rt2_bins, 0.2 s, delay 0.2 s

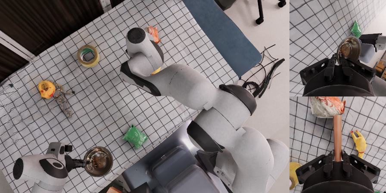R 650 -112 51, 0 1 -100, -91 -42 0, 25. L 351 337 116, -26 -39 -88, -48 -74 47, 10. Camera 315 41 1268, 13 -7 -99, -50 -86 0

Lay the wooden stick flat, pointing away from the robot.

0 128 128 133 128 128 128 254 128 128 128 128 128 128 255
